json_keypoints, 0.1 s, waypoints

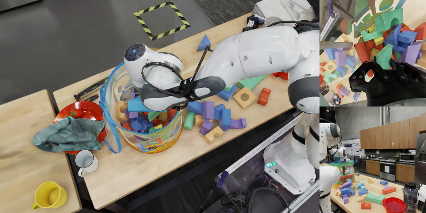R 452 337 133, -15 -11 -98, 66 73 -18, 46. Camera 83 585 1030, 36 -26 -89, -59 -81 0
{"arm": {"points": [469.8, 350.1, 250.6, 429.7, 312.9, 138.7, 473.4, 361.3, 126.6]}}

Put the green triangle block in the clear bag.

{"arm": {"points": [469.0, 349.7, 252.4, 442.8, 327.5, 136.7, 459.7, 346.1, 132.1]}}
